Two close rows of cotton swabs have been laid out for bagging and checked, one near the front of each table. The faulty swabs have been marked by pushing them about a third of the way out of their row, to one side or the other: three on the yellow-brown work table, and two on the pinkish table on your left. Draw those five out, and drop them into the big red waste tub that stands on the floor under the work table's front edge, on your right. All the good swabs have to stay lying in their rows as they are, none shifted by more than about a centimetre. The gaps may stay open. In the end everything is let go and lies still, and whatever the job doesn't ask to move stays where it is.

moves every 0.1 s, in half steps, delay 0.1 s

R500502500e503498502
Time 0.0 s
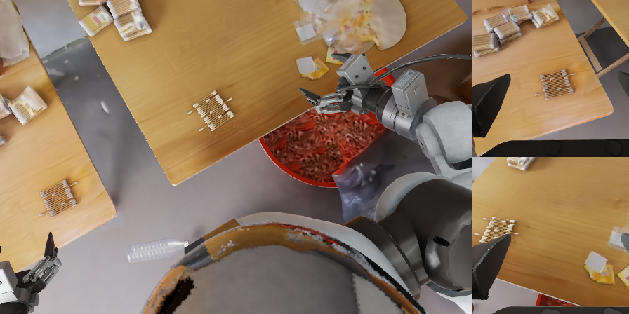C578 R536696337441555559570498572099e612655208 L395700254479555581597500525098e470658125

R500506500499496497500e512494511
R498512499498492495500e526488524
R500518500498488492500e539482538
R502524501497484489500e547474551
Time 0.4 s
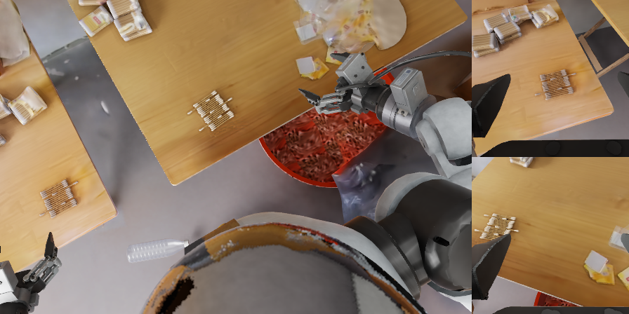C578 R536697337440556557567497574099e615653211 L395700254479555581597500525098e470658125

R502530501494480485500e555468565
R503534504494478483500e559460579
R503538506494476483500e559452590
R503540506493474480500e557444603
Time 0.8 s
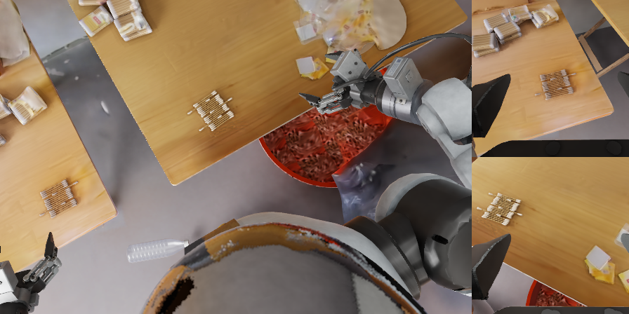C578 R535702337438564546555493583099e626647225 L395700254479555581597500525098e470658125

R503542506494472478500e551438613
R500542509495470476500e543434625
R499544511493468476500e530430636
R494542515493468476500e517428647
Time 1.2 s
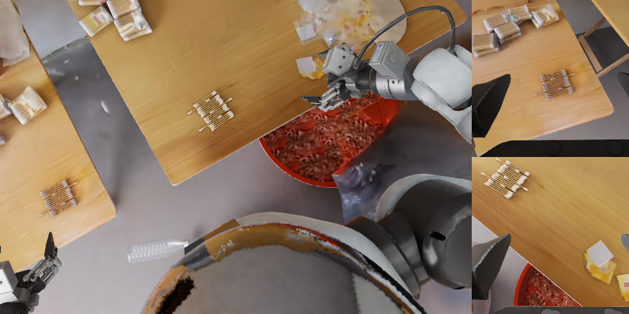C578 R535710339441575531535489593099e635634248 L395700254479555581597500525098e470658125

R493542517494468474500e501426650
R488540518494466474500e483428653
R480538519496466475500e465430652
R473538519496466475500e448434650
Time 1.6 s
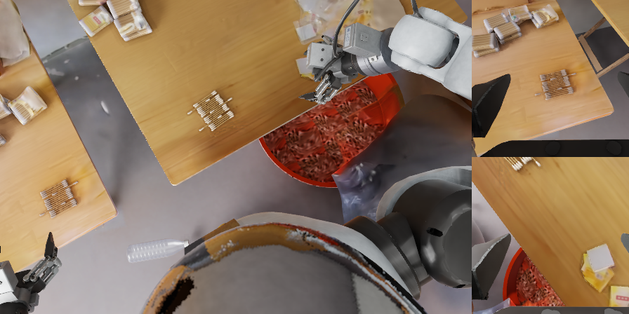C578 R532717342450585515510489599099e634620278 L395700254479555581597500525098e470658125

R465536517498466476500e431440645
R456532517499466477500e418448635
R450532511498466478500e405454626
R446534507497466480500e394460615
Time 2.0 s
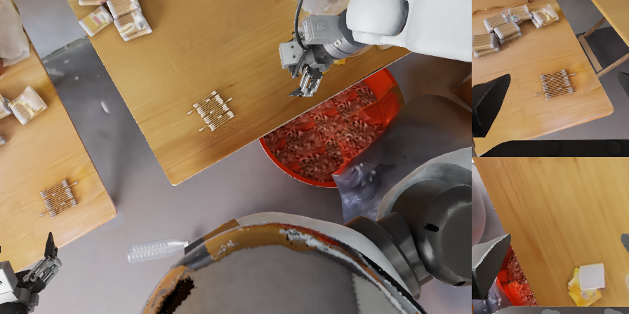C578 R524724345463593502485491598099e620608306 L395700254479555581597500525098e470658125

R444534501499468481500e389468601
R442532497501470482500e388474586
R440530492500472484500e388482573
R440528489500474488500e392488559
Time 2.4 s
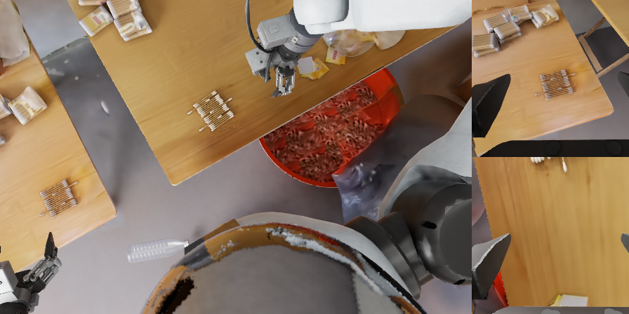C578 R510730345477597494460496592099e596602327 L395700254479555581597500525098e470658125

R442526486499476490500e400492547
R449524485500480491500e409496536
R454520484500484491500e421498527
R462516486501486494500e436500519
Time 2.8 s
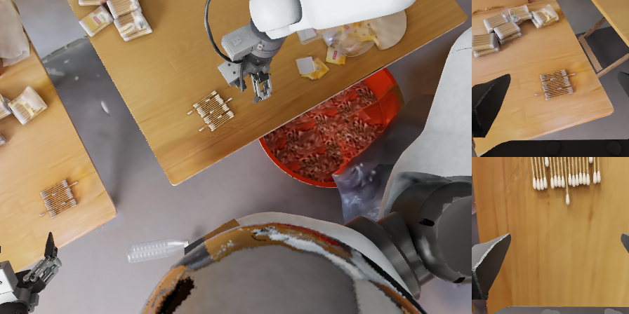C578 R500734342483598491448498585099e580600335 L395700254479555581597500525098e470658125

R474512490500490496500e454500513
R485508494e474500506
R495504497e489500503
hold
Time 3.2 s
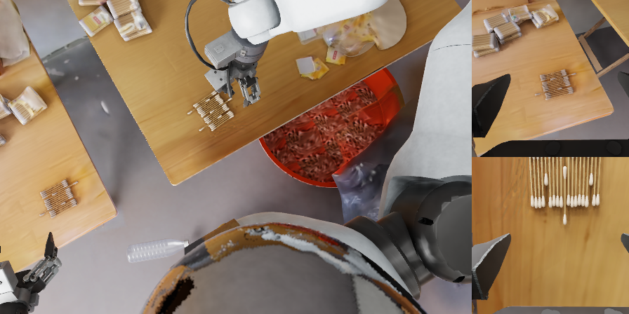C578 R495736340486599491443499582099e571600338 L395700254479555581597500525098e470658125

hold
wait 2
R500510500500498500460
R499518502500498500460
R499522502500500500460
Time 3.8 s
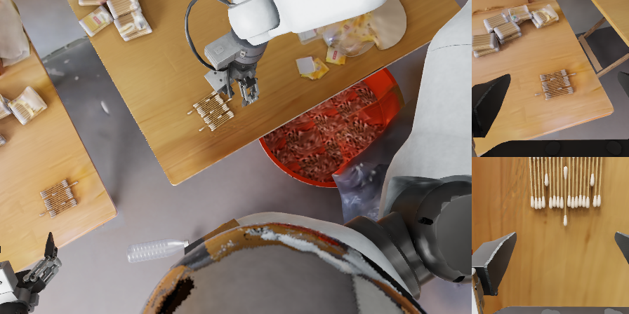C578 R495737340486599491443500582080e570601338 L395700254479555581597500525098e470658125

R498522503500500500460
R497522501500498500460
R495522502500498500468
R495522502500500500483
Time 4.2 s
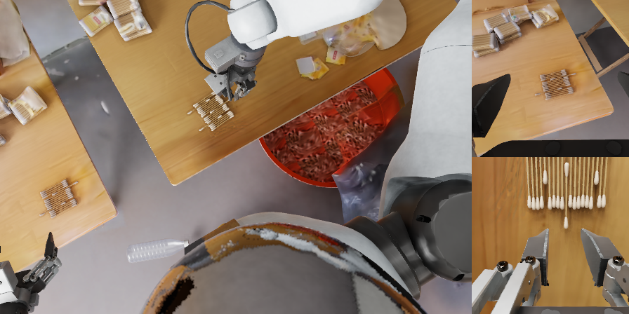C578 R495742340486599490442500582026e568603339 L395700254479555581597500525098e470658125

R495520502500500500494
R495518502e482506504
R495518502
R499516502
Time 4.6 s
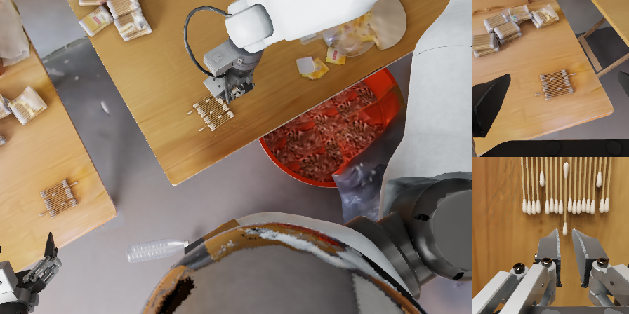C578 R493746341486599490442500581015e565606340 L395700254479555581597500525098e470658125

R501516498
R498512499
R498510499
R497504501500500500485
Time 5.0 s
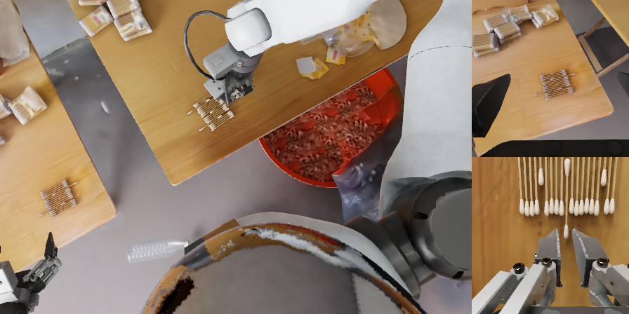C578 R494749340486599490442500582015e563607340 L395700254479555581597500525098e470658125

R498502499500500500485
R499502497500500500492
hold
hold
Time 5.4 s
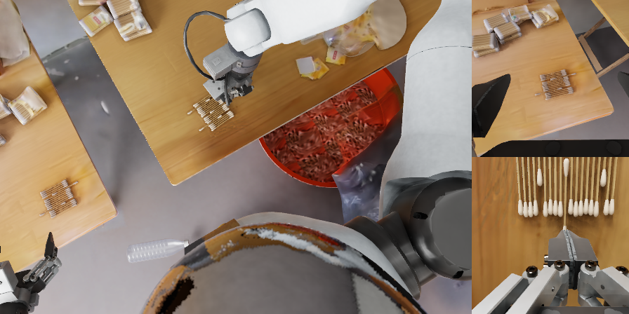C578 R493749340486599490442500582002e563607340 L395700254479555581597500525098e470658125

hold
R500494500
R500486500
R500466500
R499450502
R497442501
R498442499
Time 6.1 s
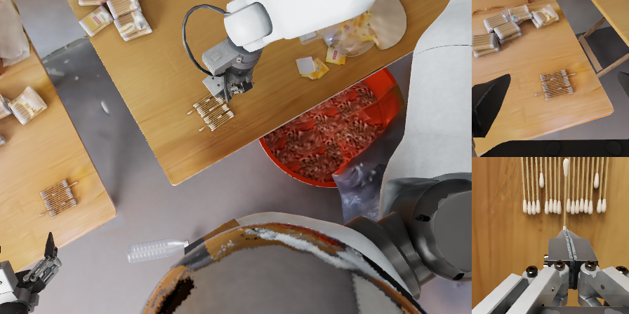C578 R493743340486599490442500582002e565604339 L395700254479555581597500525098e470658125

R500464500
R500486500
hold
hold
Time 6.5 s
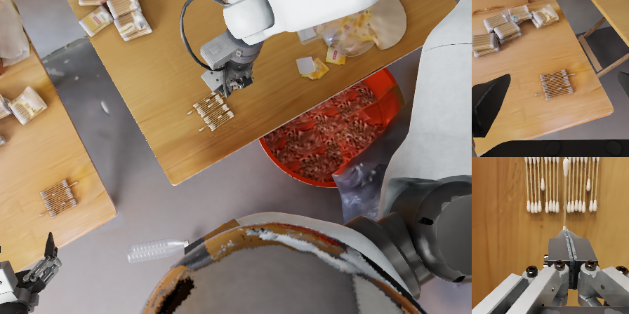C578 R493737340486599490442500582002e568599338 L395700254479555581597500525098e470658125

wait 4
R527500508502500497498e511494497
R603500525503506483498e539478487
R697500537504512468498e573464476
R764496528504518456498e599458462
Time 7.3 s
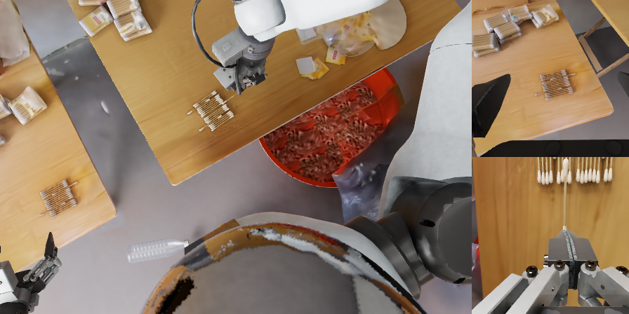C578 R507737344494599492444503583002e573597336 L395700254479555581597500525098e470658125

R791488491497524452498e612462448
R774486449489526457498e611472441
R727488421486524467498e600486439
R665492413486520476498e579496448
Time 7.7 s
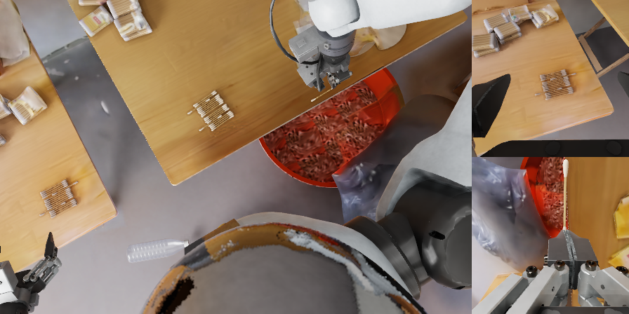C578 R562734340523597487462521590002e593591327 L395700254479555581597500525098e470658125

R594496438490512485498e548502467
R535498474496504495498e518502487
R505498496
hold
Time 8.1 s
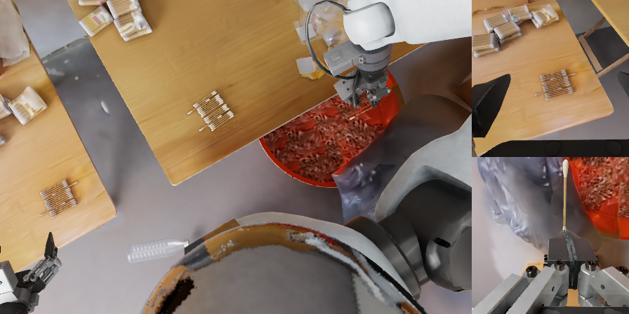C578 R579733330530593480471529591002e603590321 L395700254479555581597500525098e470658125

hold
hold
hold
R499498502500500500514
R500494500500500500513
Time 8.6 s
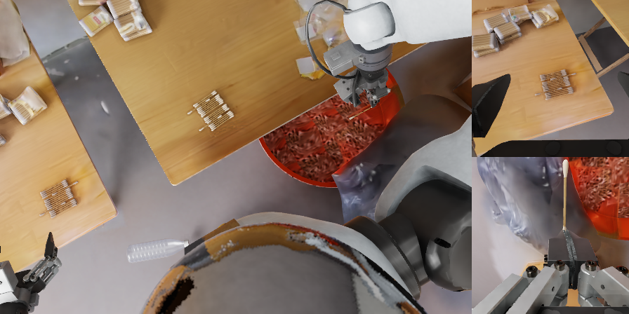C578 R579733330530593480471529591003e603590321 L395700254479555581597500525098e470658125

R500496500500500500510
Re491492504
Re490494506
hold
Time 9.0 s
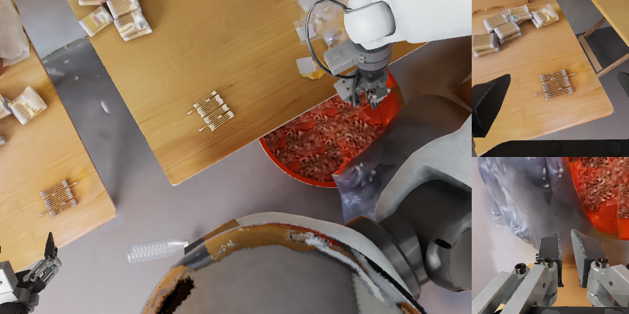C578 R579733330530593480471529591013e603589321 L395700254479555581597500525098e470658125

hold
hold
R483498514502498501500e486496508
R435500539508494507500e461494524
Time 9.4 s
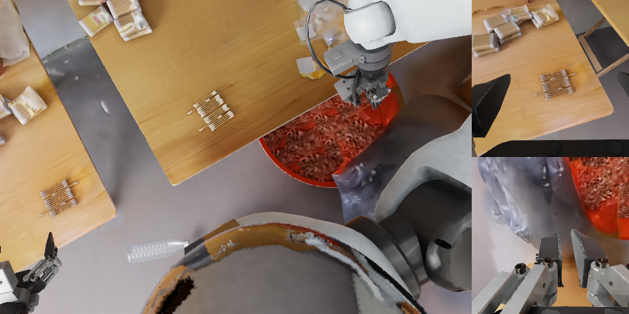C578 R579733330530593480471529591013e601589322 L395700254479555581597500525098e470658125

R366504567516486516500e427494544
R295508569519478524500e396502559
R232514541516474532500e370518565
R192520490510474540500e357538562
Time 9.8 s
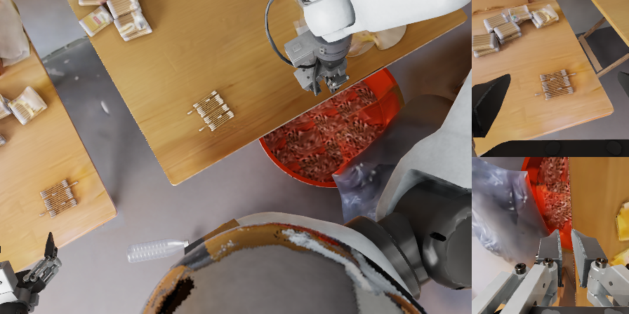C578 R547734341519598492458515590013e586589330 L395700254479555581597500525098e470658125

R186518435500476541500e357554551
R215512396492480539500e370562535
R270504390490486534500e397558520
R360500419493494521500e437540511
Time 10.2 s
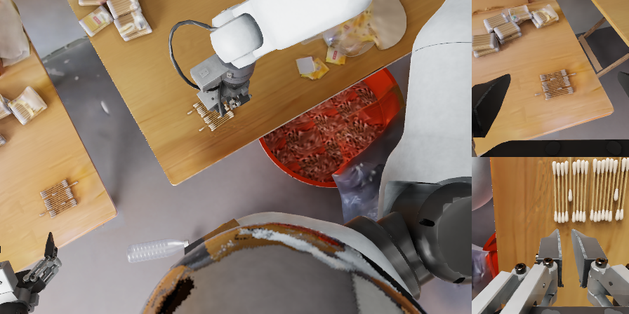C578 R489736329492599493444501583013e561598339 L395700254479555581597500525098e470658125

R443500463495498509500e473518503
R490502494
hold
hold
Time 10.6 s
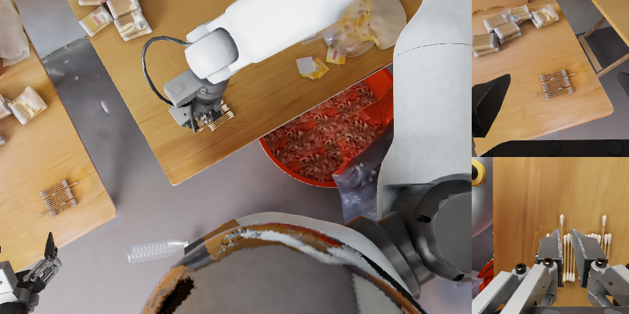C578 R477736321486598490442500581013e554602340 L395700254479555581597500525098e470658125

hold
R499522497
R496542495
R497550494e458514502
R497548498e453508499
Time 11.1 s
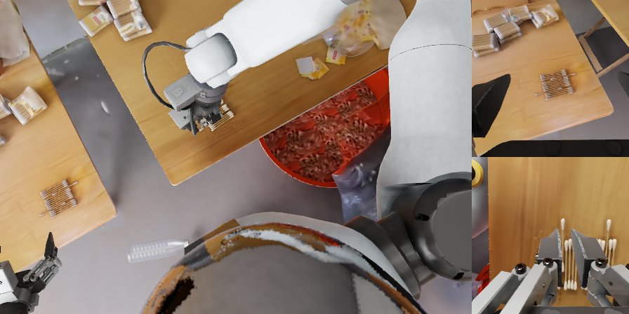C578 R476741320485598490442500582013e551605340 L395700254479555581597500525098e470658125

R499538502
R499530502
R499520497
R498514499e472492496
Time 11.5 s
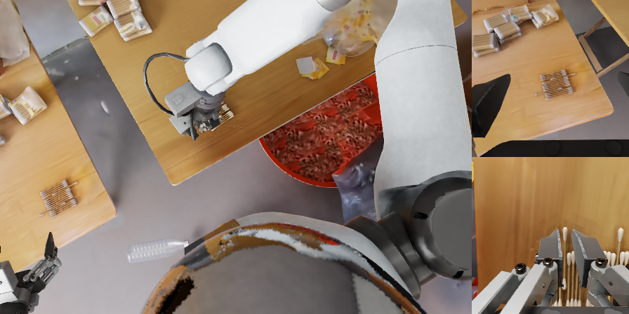C578 R475748320486598490442500581013e545606340 L395700254479555581597500525098e470658125

R499506502501500498486e474486497
R502502505503498499486
R505502503501500498493
hold
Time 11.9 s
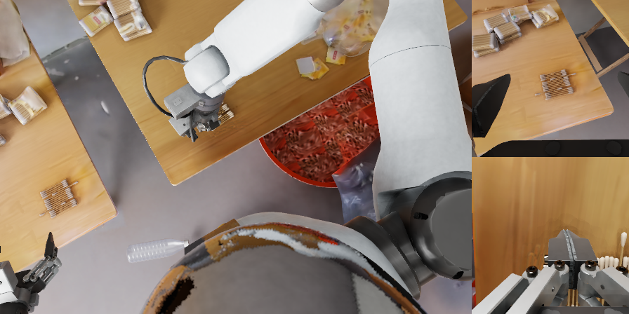C578 R475749320486599490442500581002e542606340 L395700254479555581597500525098e470658125

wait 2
R502494501
R502486501
R498466499
R497452498e498448495
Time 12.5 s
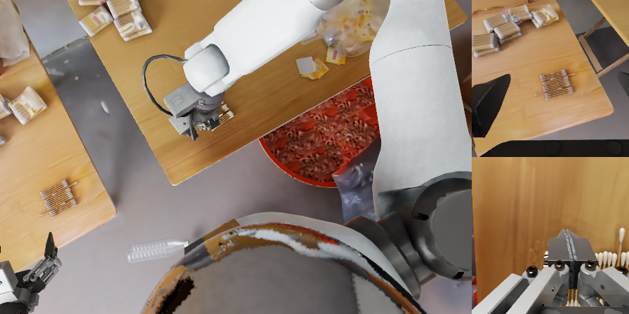C578 R476747320487599491442500581002e542602340 L395700254479555581597500525098e470658125

R495442497e496438491
R497442498
R499466497
R499488497
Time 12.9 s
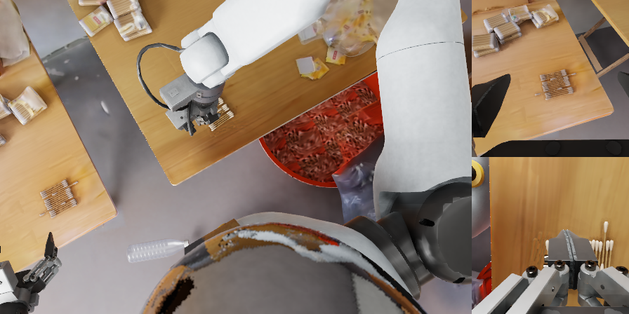C578 R475738321487599491442500581002e543595339 L395700254479555581597500525098e470658125

R500498496
R500498496
R499498497
hold
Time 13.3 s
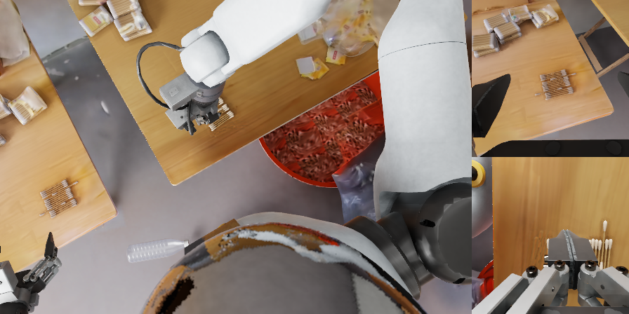C578 R475737320487599491442500581002e544594339 L395700254479555581597500525098e470658125

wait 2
R525502512502504497499e513494501
R598508546508514486499e542482498
R694516579511526472499e576466495
R771514580511536460499e604458487
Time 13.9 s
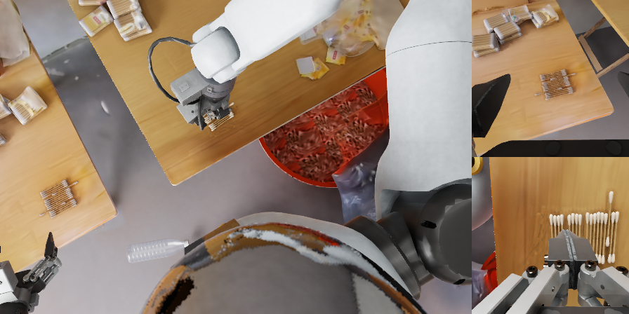C578 R488738326492600494447501585002e549591338 L395700254479555581597500525098e470658125

R810504552509542455499e617458478
R805496503504544456499e620464471
R768490459498542462499e610476467
R704490438495534472499e588486469
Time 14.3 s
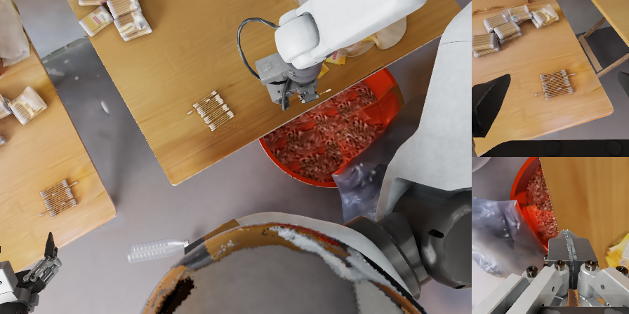C578 R546738334521598498475507597002e571584334 L395700254479555581597500525098e470658125

R622492449494520483499e556494478
R550496475498508492499e523498492
R511498497
R500500500
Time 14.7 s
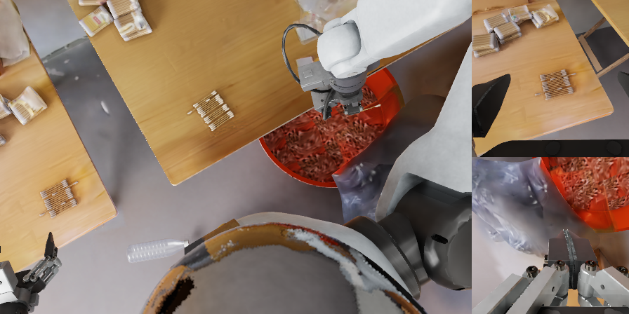C578 R567737326530595492489512599002e581583330 L395700254479555581597500525098e470658125

hold
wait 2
R502498501500500500514
R500494500500500500513
R500496500500500500511e473484503
